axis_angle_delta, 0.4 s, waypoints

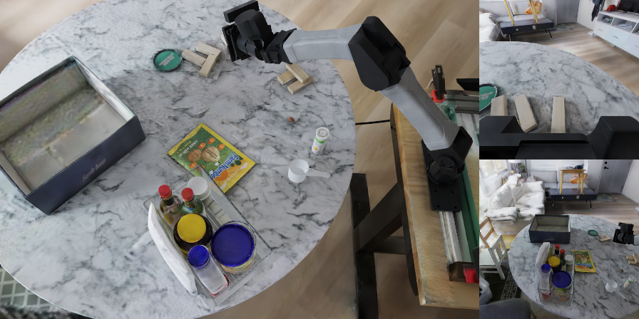R 544 -375 15, 50 -72 -48, -82 -57 0, 42. Camera 468 454 905, 4 -46 -89, -100 -7 -1

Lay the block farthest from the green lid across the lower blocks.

position: 0.0 0.0 -0.1; rotation: 0.22 0.58 -0.78 0.6; gripper: 2.1
